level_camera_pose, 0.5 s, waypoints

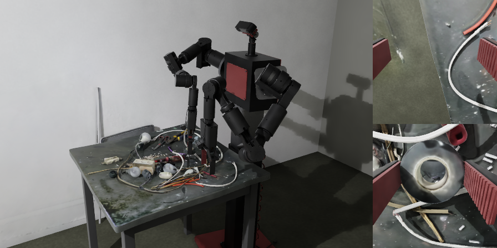R 16 771 1727, -6 100 -4, -1 4 100, 63. L 91 718 1402, 0 100 3, -32 -3 95, 86. Camera 850, 0 34 94, 100 0 0
R504693682494600496499504600063 L523680601500600503468497595086

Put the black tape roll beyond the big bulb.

R446691696495600495515506599056
